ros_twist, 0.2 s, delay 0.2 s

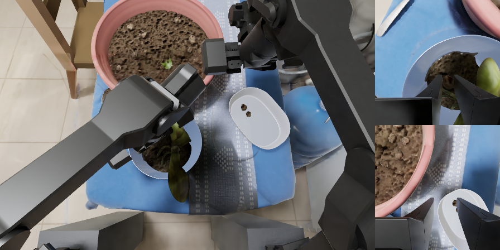R 417 -146 176, 25 3 -97, 11 -99 -1, 26. L 280 58 109, 14 16 -98, 57 -82 -5, 11. Camera 149 -16 632, 28 -3 -96, 0 -100 3

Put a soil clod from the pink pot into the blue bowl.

right_twist: {linear: {x: 0.089, y: 0.151, z: -0.122}, angular: {x: 0.00, y: -0.03, z: -0.20}}
right_gripper: {position: 0.029}
left_twist: {linear: {x: -0.001, y: 0.008, z: -0.087}, angular: {x: 0.00, y: 0.00, z: 0.00}}
left_gripper: {position: 0.000}
